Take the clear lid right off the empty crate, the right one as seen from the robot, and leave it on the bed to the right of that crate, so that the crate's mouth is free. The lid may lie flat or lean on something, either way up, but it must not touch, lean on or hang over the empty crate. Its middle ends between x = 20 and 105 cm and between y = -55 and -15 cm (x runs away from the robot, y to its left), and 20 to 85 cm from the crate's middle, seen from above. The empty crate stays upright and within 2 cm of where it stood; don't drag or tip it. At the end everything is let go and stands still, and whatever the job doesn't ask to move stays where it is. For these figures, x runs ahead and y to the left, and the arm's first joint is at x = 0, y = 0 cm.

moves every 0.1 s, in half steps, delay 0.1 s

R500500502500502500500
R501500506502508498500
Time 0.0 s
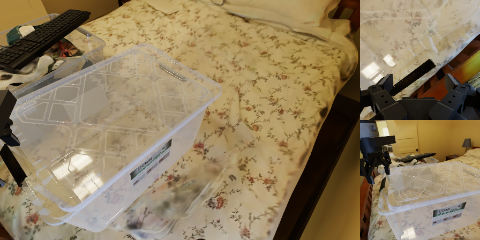C551 R410603303498600500514500401085

R504502513503516494500
R505504521505526491500
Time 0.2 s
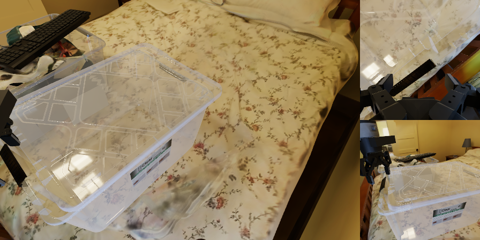C551 R410603303499600501512501401085

R508504529510538487500
R507506537512548485500
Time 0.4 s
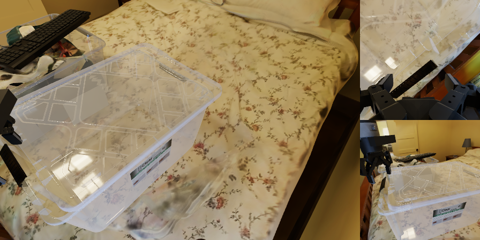C551 R410603305501600502506502400085

R508504543516556484500
R508504549520564485500
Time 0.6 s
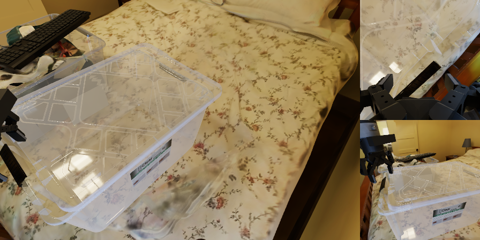C551 R411603307505600504496504400085

R505502553524568485500
R503500555526572485500
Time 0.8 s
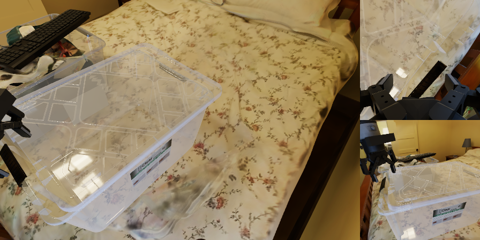C551 R412603310509599508483509402085

R501498557530572486500
R499496556532572488500
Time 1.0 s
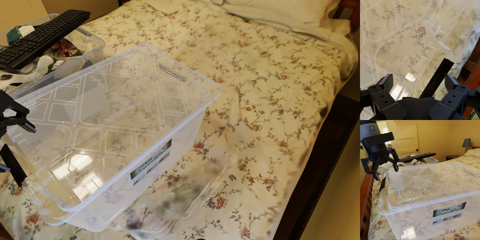C551 R412603313514598511469515406085

R497496554534568490500
R495494552533564492500
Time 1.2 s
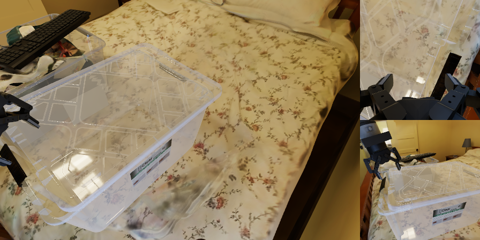C551 R412602317519597516456522413085

R492494545531558496500
R491494539529550498500
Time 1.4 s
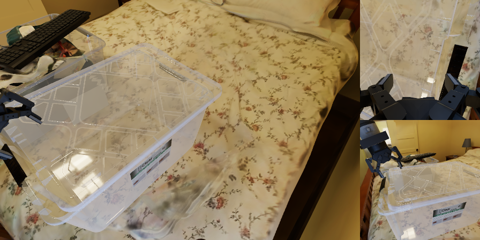C551 R412602320522595520445529422085

R492496531524540499500
R493498523518530498500
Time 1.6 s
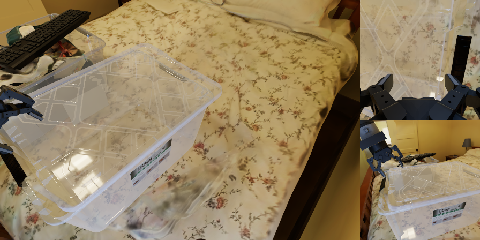C551 R412601322525594523438534429085

R494500515512518500500
R495502507506510501500
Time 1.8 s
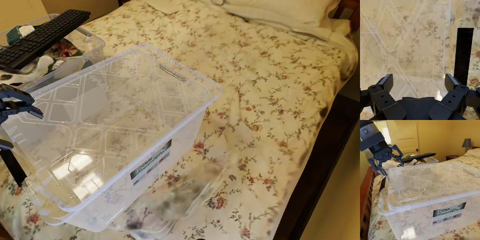C551 R412601324527593525434537434085

R496502503504506501500
R496504501
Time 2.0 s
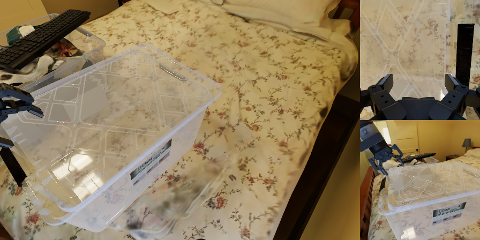C551 R412601324527593525433537436085

R496504499
R496504499
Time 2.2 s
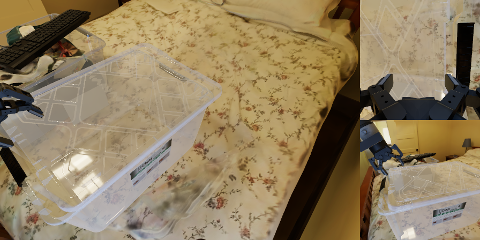C551 R411601324527593526432538437085

hold
hold
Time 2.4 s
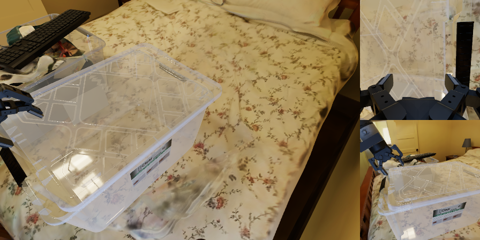C551 R411601324527593526432538437085

hold
hold
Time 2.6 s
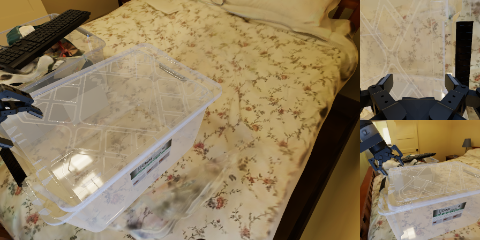C551 R411602324527593526432538437085

hold
R506510503
R509520505498498500500
R513532508
R515540508
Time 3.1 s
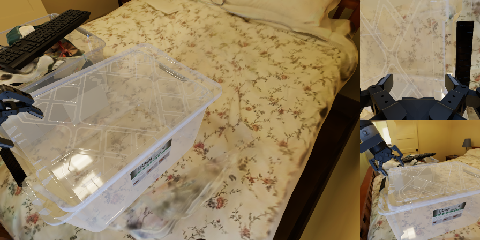C551 R411603324527593526432538437085

R517544508498496500500
R515538508
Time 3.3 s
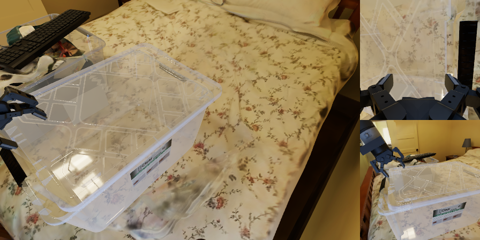C551 R412605325527593526433537436085

R520532513502500498500
R526526520504502497500
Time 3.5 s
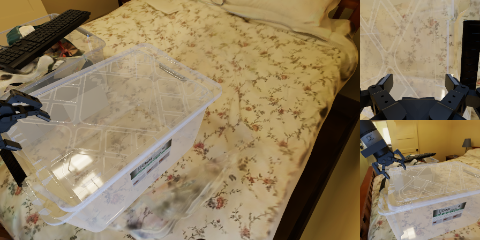C551 R413607325527593526433537436085

R527520522505504495500
R533516525509508491500
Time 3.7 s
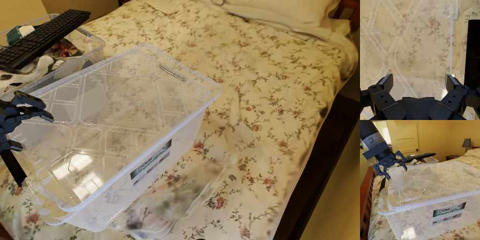C551 R415609327529592527433539437085

R535512527512514487500
R538510529514518484500
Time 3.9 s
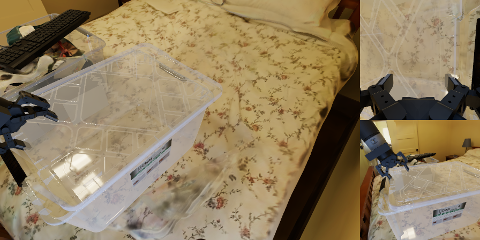C551 R416609328530591528433541438085

R537506527514518484500
R539506527515520482500
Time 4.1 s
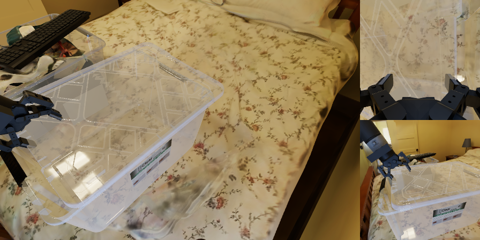C551 R419610330535589529432545442085

R541504528515520480500
R541504528515522480500
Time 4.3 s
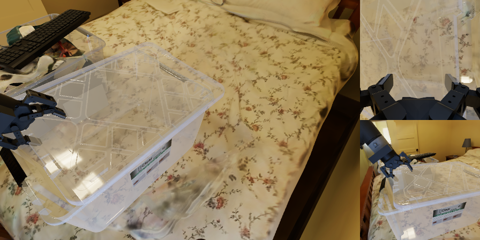C551 R421610332539587531432550446085

R539504527513522480500
R539504527513522480500
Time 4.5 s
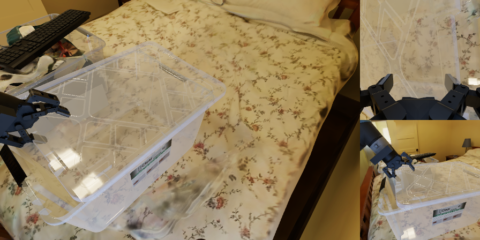C551 R423610333544584531432554451085

R541504528513522480500
R543504528513522478500
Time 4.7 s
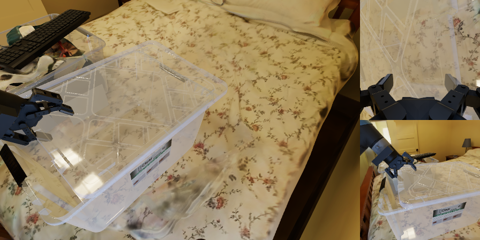C551 R426610335549581531432558455085

R539504525513520480500
R541502526513522478500
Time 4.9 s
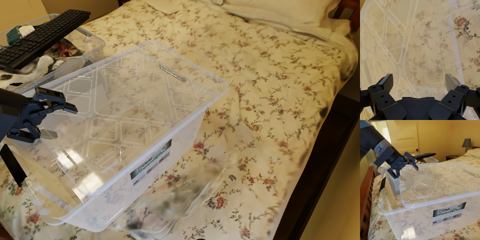C551 R428610337554578531433563460085

R541502526513524476500
R543502526514526474500
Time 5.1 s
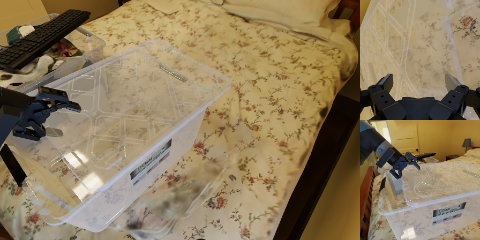C551 R430610338559574531435567465085

R534502519511520479500
R522484513514514472500
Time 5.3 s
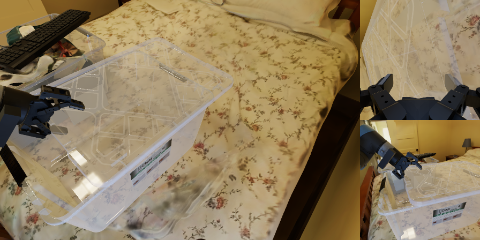C551 R433610340565570530437571470085

R513468508517508462500
R500446502520504454490
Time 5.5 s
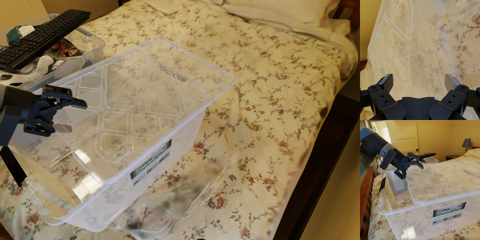C551 R434609340569566530440576474085

R490428499521502450490
R484414496521502450473
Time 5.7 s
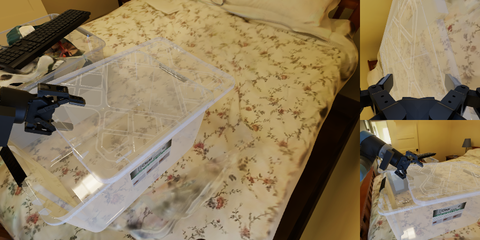C551 R434606341576557532448582477085

R478406495521502450473
R480402497518502454463
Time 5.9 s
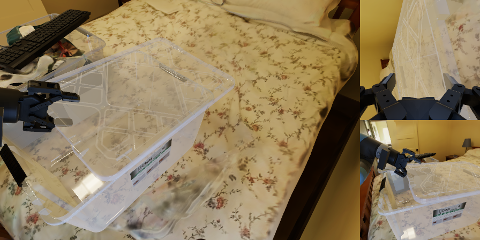C551 R433600340581547534457588481075

R484402500518500456465
R487416504515500464460
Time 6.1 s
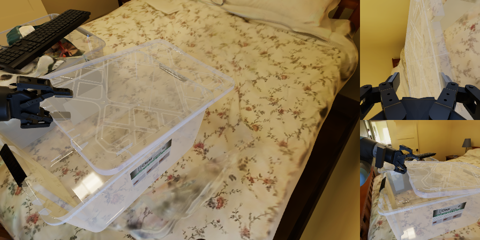C551 R432594340586537536466593485058

R493428505512500471464
R495452505509500481460
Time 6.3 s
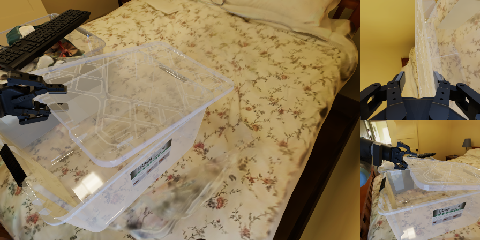C551 R431589340588530537473595488040

R497472506506500489460
R499484504503500494471
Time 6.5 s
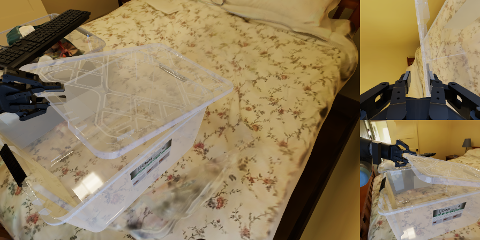C551 R431586341589526537477597490017

R501492504501500496478
R505474505500502498488
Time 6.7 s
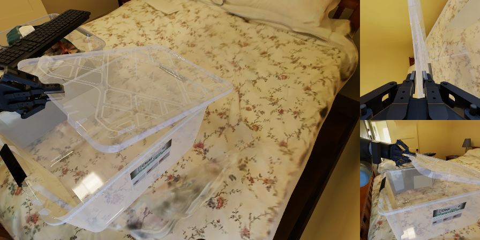C551 R430586341589525538477597490007

R508452503500502498493
R522418505500502500494
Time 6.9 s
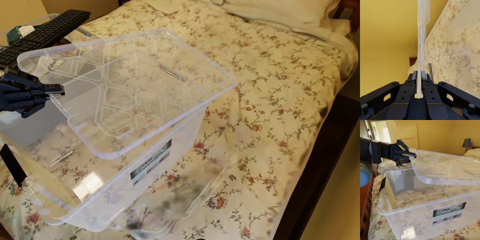C551 R431585341589525537477597489007

R533390506500500500493
R555370509500500498493
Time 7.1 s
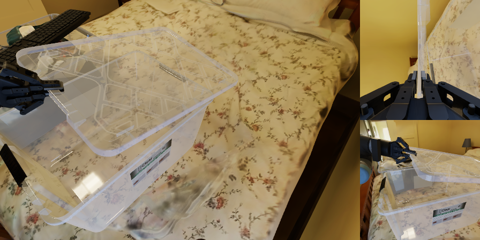C551 R432581342589525537477597489007

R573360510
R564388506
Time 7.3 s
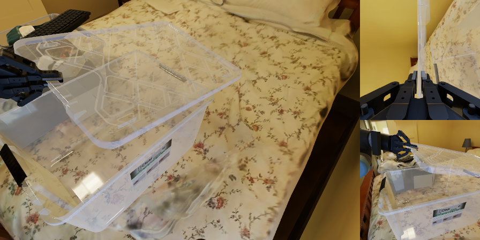C551 R435573342589526537477597489007

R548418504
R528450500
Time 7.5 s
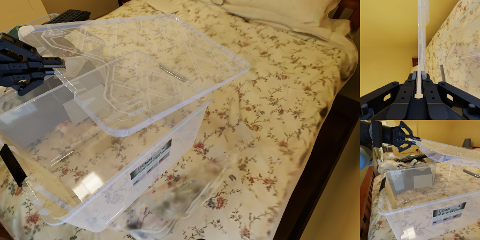C551 R439567343589525537477597489002

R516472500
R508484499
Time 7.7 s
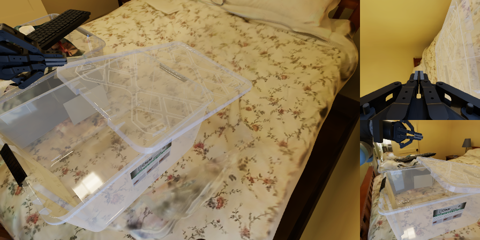C551 R440564343589525537478597489001

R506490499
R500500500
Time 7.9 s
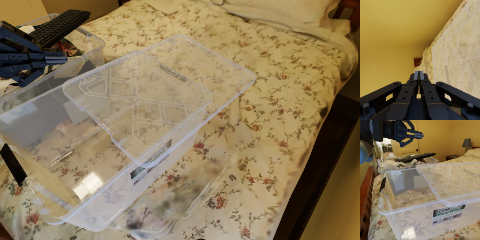C551 R441564343589525537478597489001

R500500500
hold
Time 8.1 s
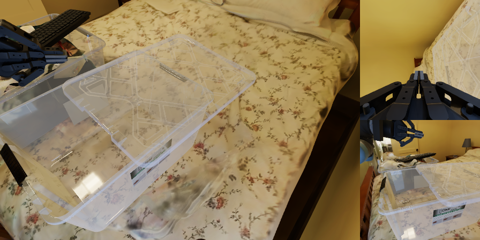C551 R441563343590524537478597490001

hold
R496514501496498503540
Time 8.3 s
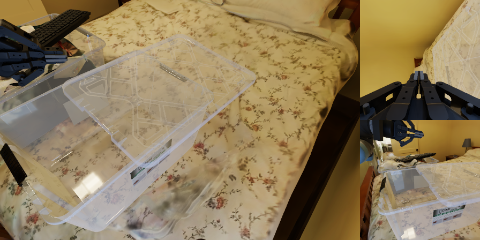C551 R441563343590524537478597490001

R492528501491498507540
R488538500487498510540
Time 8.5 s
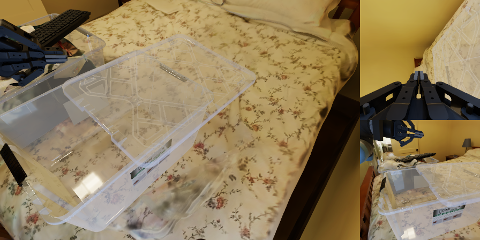C551 R441564343589525537478597489001

R486548500484498512540
R482552500482496514540
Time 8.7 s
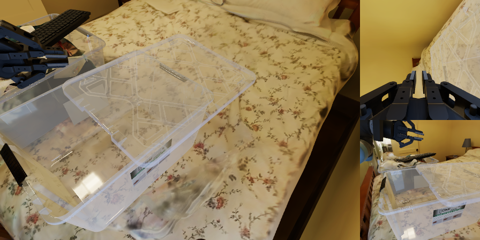C551 R440566343589528537475596486027

R484544498487498510540
R486544500487496510533
